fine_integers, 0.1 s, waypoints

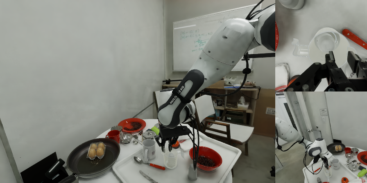R 652 -55 109, 1 -2 -100, 76 65 -1, 31. Camera 422 545 606, 53 -81 -24, -84 -54 -6
65185,-5479,10924,13013,28408,-234,3104

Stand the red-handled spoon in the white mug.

68932,-2085,13944,6913,30427,-1640,3136
